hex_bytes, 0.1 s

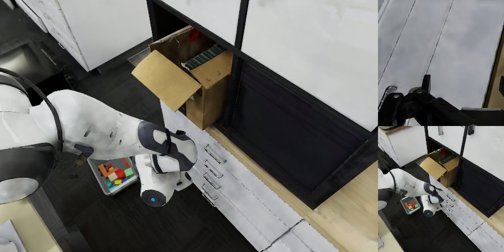R -49 869 518, 19 53 83, 12 -85 51, 88. Camera 815, -2 82 57, 100 3 0

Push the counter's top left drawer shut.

done
